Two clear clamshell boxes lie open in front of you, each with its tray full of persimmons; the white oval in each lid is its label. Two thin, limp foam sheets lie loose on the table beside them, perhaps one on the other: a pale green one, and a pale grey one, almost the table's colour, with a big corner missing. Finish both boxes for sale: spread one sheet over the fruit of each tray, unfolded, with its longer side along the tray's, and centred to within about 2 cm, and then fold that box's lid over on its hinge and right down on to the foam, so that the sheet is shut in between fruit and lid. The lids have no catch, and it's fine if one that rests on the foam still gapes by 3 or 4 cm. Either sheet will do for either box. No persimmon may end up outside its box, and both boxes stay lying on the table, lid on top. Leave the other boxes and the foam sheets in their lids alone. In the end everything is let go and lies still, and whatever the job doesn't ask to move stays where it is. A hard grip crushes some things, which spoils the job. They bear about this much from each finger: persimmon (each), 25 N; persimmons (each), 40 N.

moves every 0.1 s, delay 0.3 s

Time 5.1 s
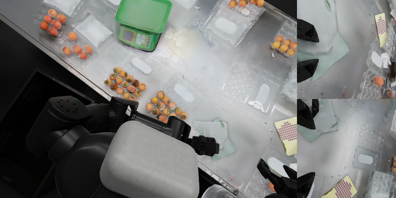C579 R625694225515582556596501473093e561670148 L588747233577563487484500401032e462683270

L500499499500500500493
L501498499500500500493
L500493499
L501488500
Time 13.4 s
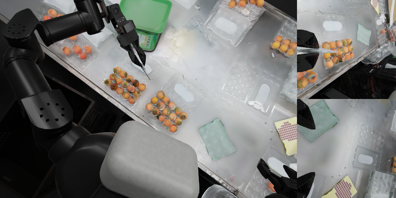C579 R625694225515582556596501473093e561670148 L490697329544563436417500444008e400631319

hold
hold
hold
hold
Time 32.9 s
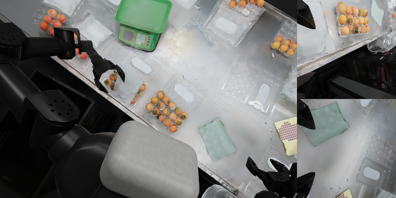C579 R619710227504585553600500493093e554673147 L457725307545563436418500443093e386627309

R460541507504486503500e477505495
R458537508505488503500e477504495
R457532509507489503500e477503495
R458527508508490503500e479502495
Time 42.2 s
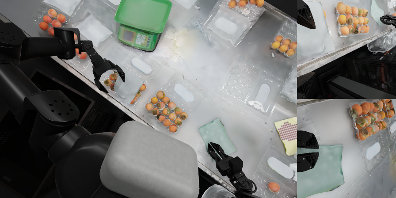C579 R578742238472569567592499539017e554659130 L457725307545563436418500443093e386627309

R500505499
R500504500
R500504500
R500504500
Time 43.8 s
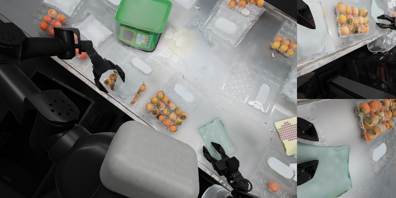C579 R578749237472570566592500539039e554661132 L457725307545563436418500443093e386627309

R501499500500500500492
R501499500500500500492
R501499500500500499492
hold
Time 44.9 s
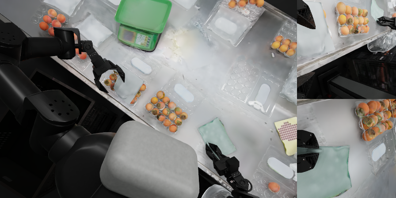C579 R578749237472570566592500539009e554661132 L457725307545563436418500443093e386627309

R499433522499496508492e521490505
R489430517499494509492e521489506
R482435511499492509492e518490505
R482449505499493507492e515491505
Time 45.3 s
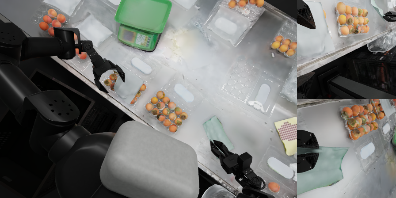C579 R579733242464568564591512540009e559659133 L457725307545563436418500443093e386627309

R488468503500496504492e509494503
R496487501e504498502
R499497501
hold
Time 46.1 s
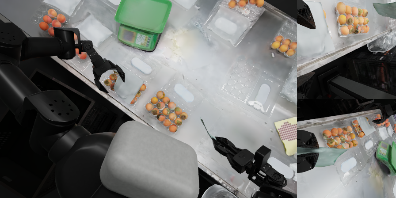C579 R572708246449564558584524548009e567654134 L457725307545563436418500443093e386627309

hold
hold
hold
hold
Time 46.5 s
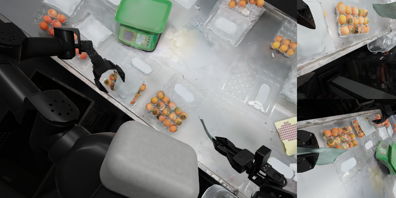C579 R572707246449563558584524548009e567654135 L457725307545563436418500443093e386627309

hold
hold
hold
hold
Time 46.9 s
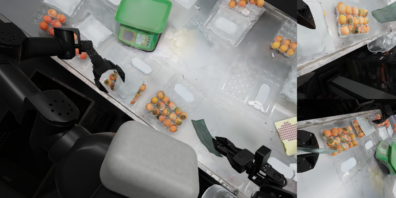C579 R572707246449563558584524548009e567654135 L457725307545563436418500443093e386627309

hold
hold
R499500502e502500502
R497500509501499500492e503503506
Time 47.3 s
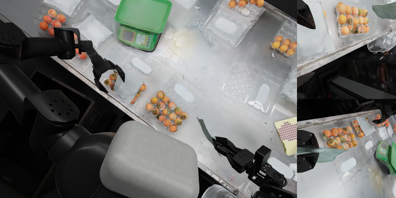C579 R572707246449563558584524548009e567654135 L457725307545563436418500443093e386627309

R493500518e505508512
R489500527503499500492e506511517
R483498535505498501492e508513522
R479496540504496500492e511514528
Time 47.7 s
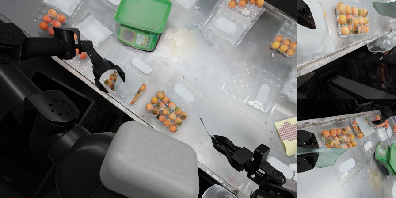C579 R570707248448563558584525549009e568655137 L457725307545563436418500443093e386627309

R476495544504495499492e513514534
R473493547505494498492e514511538
R471493546503494497492e516508540
R470492544503493495492e517504543
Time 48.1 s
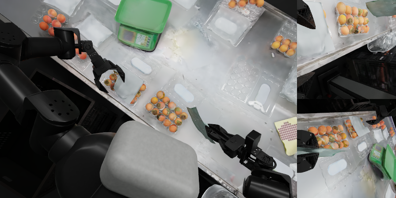C579 R564707260446560559582523552009e571660144 L457725307545563436418500443093e386627309

R470491541503491494492e517500543
R472493536502492493492e517496542
R476495531502493492492e516492539
R479496525501492491492e514490535
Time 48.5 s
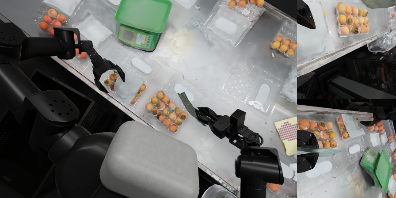C579 R551704281444560557578515561009e578663162 L457725307545563436418500443093e386627309

R484499520500493491492e512490532
R489499516501495492492e509490525
R493500510500497494492e507491517
R497500506500498496492e504494511
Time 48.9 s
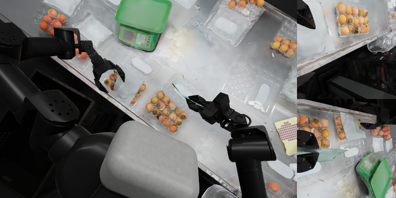C579 R541703293445566552572506569009e583660177 L457725307545563436418500443093e386627309

R499500503e502498504
hold
hold
hold
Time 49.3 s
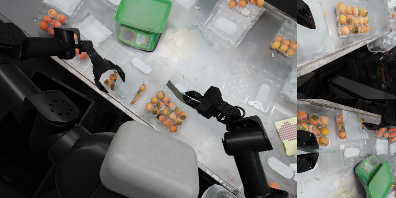C579 R539702297448569550569500572009e586657183 L457725307545563436418500443093e386627309

hold
hold
hold
hold
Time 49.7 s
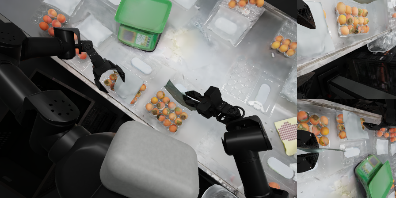C579 R539703297448570550569500572009e586657184 L457725307545563436418500443093e386627309

hold
hold
hold
hold
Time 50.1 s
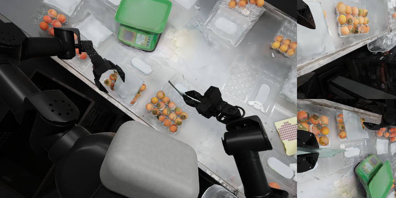C579 R539703297448570550569500572009e586657184 L457725307545563436418500443093e386627309

hold
hold
hold
hold
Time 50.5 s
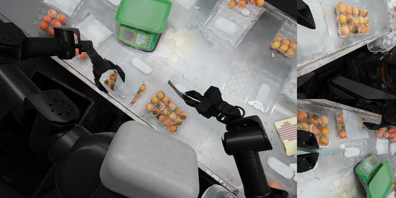C579 R539703297448570550569500572009e586657184 L457725307545563436418500443093e386627309

hold
hold
hold
hold
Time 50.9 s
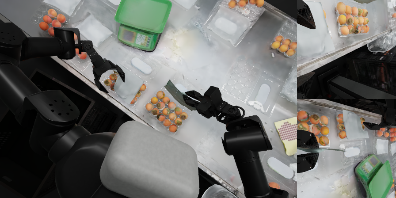C579 R539703297448570550569500572009e586657184 L457725307545563436418500443093e386627309

hold
hold
hold
hold
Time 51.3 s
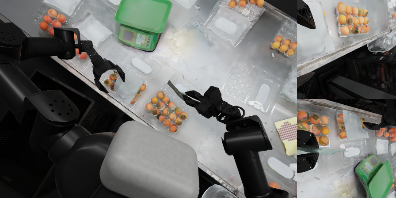C579 R539703297448570550569500572009e586657184 L457725307545563436418500443093e386627309

hold
hold
hold
hold
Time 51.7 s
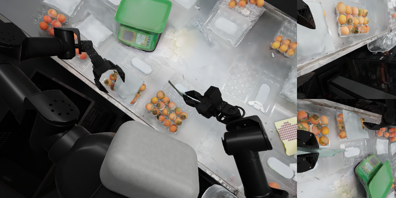C579 R539703297448570550569500572009e586657184 L457725307545563436418500443093e386627309

hold
hold
hold
hold
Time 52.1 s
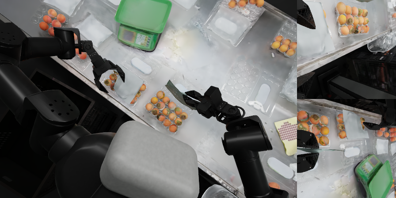C579 R539703297448570550569500572009e586657184 L457725307545563436418500443093e386627309

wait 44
R498505498
R496510496
R494514493
R495514493
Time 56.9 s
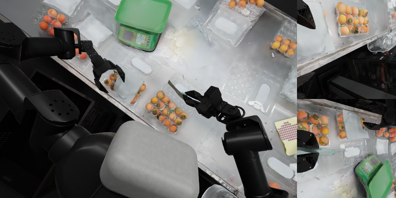C579 R539703297448569550569499572009e586658183 L457725307545563436418500443093e386627309

R496510494
R494506492
R491503490
R489503488
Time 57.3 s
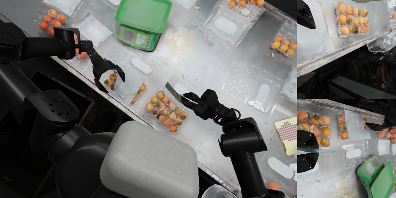C579 R537707295448569550569500572009e585659181 L457725307545563436418500443093e386627309

R489503488
R490503489
R490502489
R494502492
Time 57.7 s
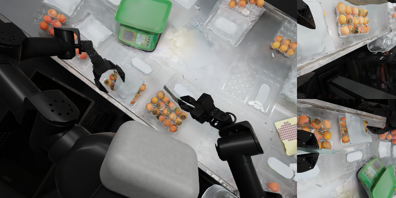C579 R534709292448569550569499572009e584660179 L457725307545563436418500443093e386627309

R494503492
R493504491
R490505490
R490505489
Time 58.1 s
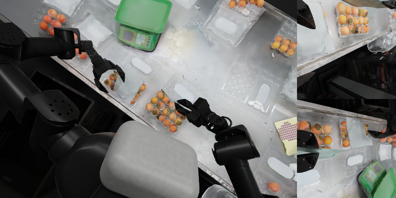C579 R530710288448570550569500572009e584660176 L457725307545563436418500443093e386627309

R490506488
R490506488
R492505491
R493506492
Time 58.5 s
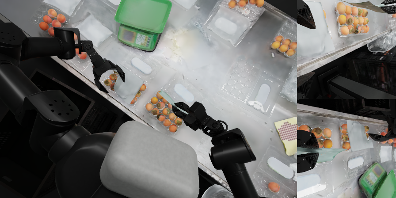C579 R527712285448569550569499572009e583661173 L457725307545563436418500443093e386627309

R493508492
R491510490
R491510490
R491510490
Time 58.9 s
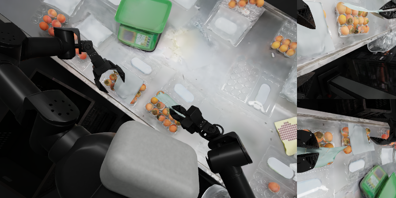C579 R524714281448569550569499572009e582661170 L457725307545563436418500443093e386627309

R491510491
R492511491
R493512492
R494513492
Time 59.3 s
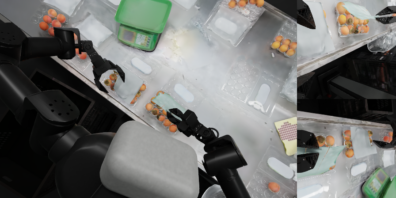C579 R521718278448569550569499572009e581662168 L457725307545563436418500443093e386627309

R494514492
R494514492
R495513492
R496513493
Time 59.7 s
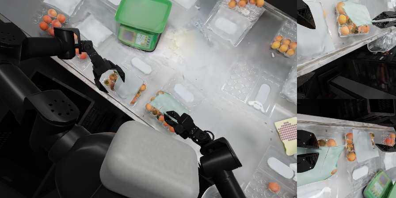C579 R518722276448569550569499572009e579663166 L457725307545563436418500443093e386627309

R496514494
R496515494
R496515494
R496512495
